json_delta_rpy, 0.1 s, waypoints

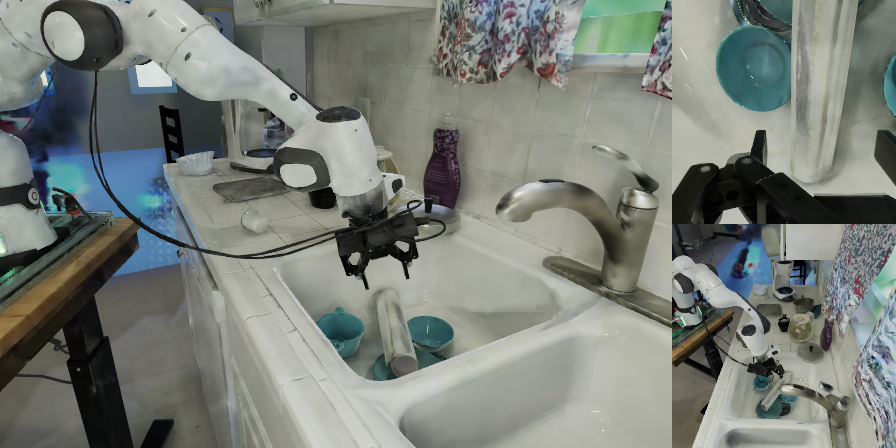R 789 -138 -41, 28 15 -95, -96 3 -28, 76. Camera 675 -878 367, 2 93 -36, 100 -2 0

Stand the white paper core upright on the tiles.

{"arm": {"position": {"x": 10.8, "y": -4.3, "z": -9.7}, "rotation": {"roll": 1.8, "pitch": -0.6, "yaw": 2.6}, "grip": 0.86}}
